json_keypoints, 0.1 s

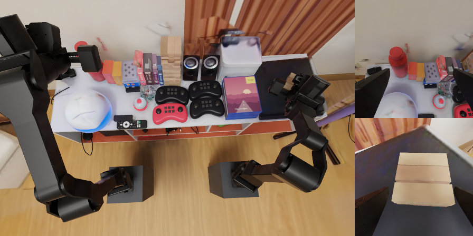R 343 -473 102, 64 -43 -63, -53 -85 4, 85. L 355 288 370, 78 -2 -63, -2 -100 0, 85. Camera 12 13 810, 31 -1 -95, -4 -100 -1
{"right": {"points": [265.6, -421.5, 177.9, 370.9, -428.4, 100.1, 315.0, -517.6, 103.8]}, "left": {"points": [261.9, 290.4, 445.6, 354.0, 235.7, 370.3, 356.2, 340.5, 369.9]}}

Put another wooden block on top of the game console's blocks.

{"right": {"points": [254.2, -408.8, 211.0, 360.3, -416.0, 134.1, 304.1, -505.7, 138.0]}, "left": {"points": [261.7, 290.6, 445.6, 353.7, 235.9, 370.2, 356.0, 340.8, 369.9]}}
